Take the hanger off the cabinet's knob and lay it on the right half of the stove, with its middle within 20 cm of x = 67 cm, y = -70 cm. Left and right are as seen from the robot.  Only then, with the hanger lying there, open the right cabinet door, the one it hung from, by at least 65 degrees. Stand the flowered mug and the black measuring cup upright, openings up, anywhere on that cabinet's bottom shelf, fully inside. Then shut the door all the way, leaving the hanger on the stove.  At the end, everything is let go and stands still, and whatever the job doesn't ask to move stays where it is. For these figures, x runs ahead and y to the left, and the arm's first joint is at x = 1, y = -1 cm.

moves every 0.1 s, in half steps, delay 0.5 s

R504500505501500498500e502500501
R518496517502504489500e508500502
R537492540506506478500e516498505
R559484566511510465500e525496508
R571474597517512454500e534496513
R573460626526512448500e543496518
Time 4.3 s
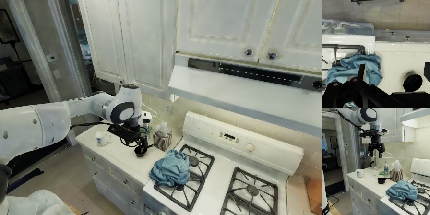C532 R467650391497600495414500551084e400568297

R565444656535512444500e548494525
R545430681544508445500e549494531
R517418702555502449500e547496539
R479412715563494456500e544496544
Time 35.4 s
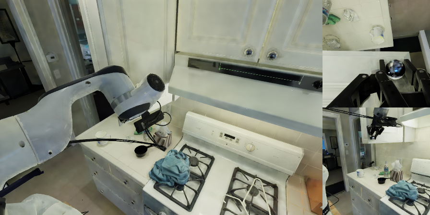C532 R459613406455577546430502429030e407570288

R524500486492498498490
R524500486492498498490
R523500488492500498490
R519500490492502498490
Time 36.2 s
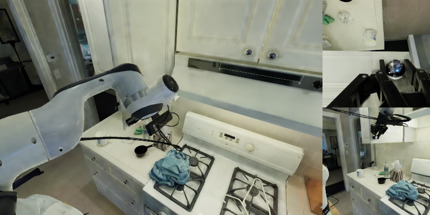C532 R466613400451577541438502422030e411569292

R506500501492506498490
R504500500492506498490
R503500502494508499490
R503500502496508500490
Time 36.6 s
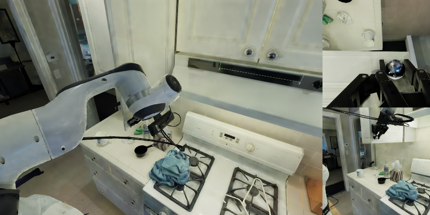C532 R467613399450577540439502421030e412569293

R502500504497506501490
R502500504499506502490
R502500504499506502490
R502500504499506502519
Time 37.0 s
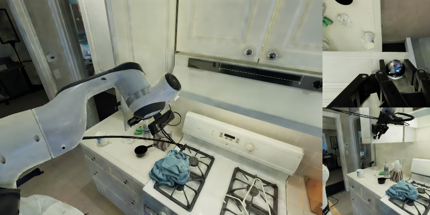C532 R467613398451578538440501420030e412569293

R502500504500504500519
R502500504500504500519
R497502501502500501513
R492508498
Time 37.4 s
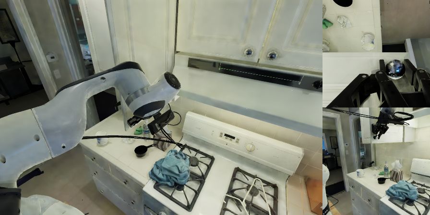C532 R467613398452579538439500421030e413569293

R492508498
R492508498
R492508498
R492506498
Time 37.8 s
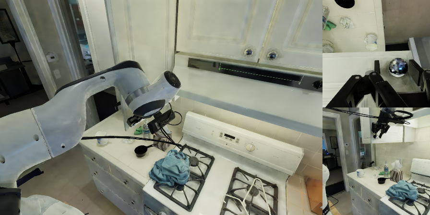C532 R469612399453579539436500423047e413569293

R493504496
R495502497
R497498498
R517510482
R538524467
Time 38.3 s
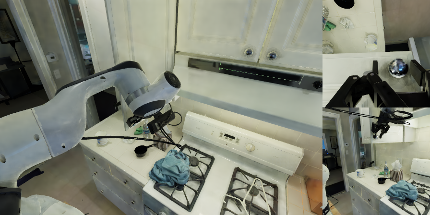C532 R469612399453579539436499423049e413569293

R543552462504506500500
R541576466503508502500
R524594482503512499500
R508600498503512499500
